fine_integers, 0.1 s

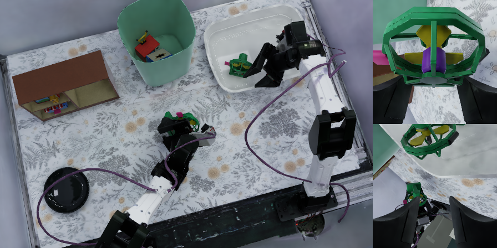R 426 -239 148, 23 55 -81, -60 -57 -56, 51. L 352 54 105, 78 -26 -56, -62 -27 -74, 66. Camera 57 88 1387, 22 -6 -97, -27 -96 0
42590,-23902,14803,-23405,9026,-256,5141,35186,5373,10497,-18914,16399,-12210,6567

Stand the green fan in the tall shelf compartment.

46771,-27531,15544,-22947,7527,-2903,5244,36056,7271,10721,-20219,14461,-14307,2413
